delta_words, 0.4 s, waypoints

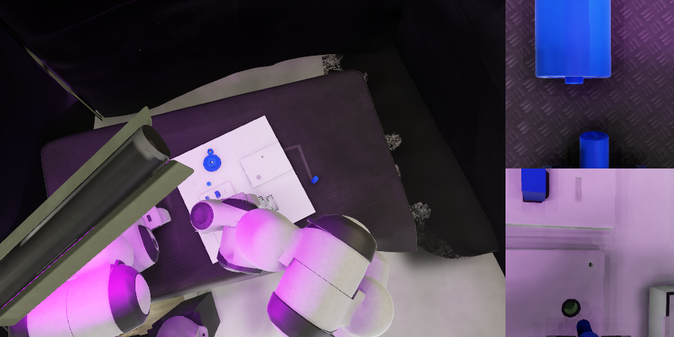R -54 1201 105, 26 96 10, 86 -27 43, 12. L -357 1242 59, 0 100 -1, 90 0 44, 24. Camera 1257, 0 98 21, 100 0 0

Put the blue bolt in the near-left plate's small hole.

R left 6 down 10 away 3 tipleft 1 close 12 L right 0 tipaway 0 open 1
